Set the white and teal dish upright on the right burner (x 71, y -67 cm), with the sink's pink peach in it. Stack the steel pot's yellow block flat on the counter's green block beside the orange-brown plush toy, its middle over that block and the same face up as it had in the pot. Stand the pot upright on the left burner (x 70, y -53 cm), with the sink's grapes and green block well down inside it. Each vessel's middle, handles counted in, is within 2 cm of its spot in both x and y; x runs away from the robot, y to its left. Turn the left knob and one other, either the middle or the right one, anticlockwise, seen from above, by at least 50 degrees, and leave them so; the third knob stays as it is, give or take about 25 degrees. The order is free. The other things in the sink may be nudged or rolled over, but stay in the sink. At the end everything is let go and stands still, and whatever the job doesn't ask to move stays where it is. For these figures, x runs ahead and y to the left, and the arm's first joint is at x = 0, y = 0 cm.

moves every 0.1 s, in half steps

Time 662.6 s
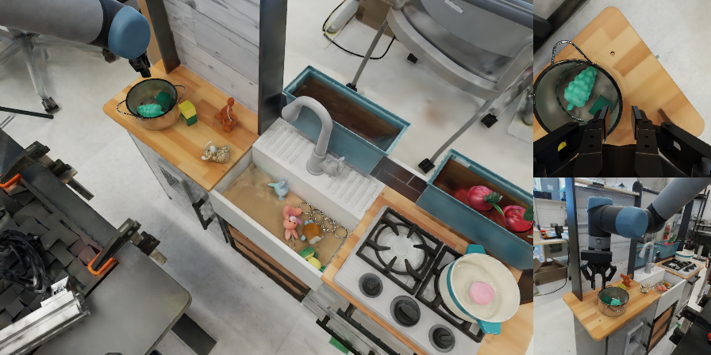C564 R425663407500600500480500598026

R499566498
R499550498
R499534498
R500530500
R500518500
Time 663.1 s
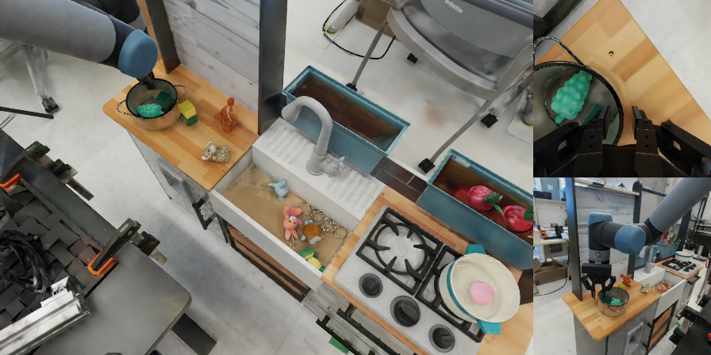C564 R425674407500600500480500598026

R500510500
hold
hold
R500502500500500500474
R500502500500500500474
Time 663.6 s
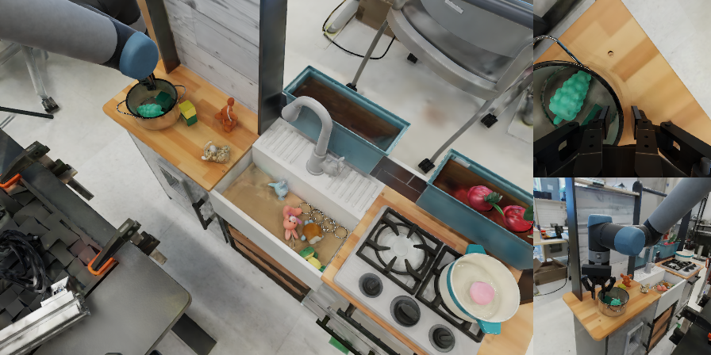C564 R425675407500600500480500598018

R500500500500500500475
R500500500500500500490
R499500498500500500492
R499500498500500500492
R499486498500500500492
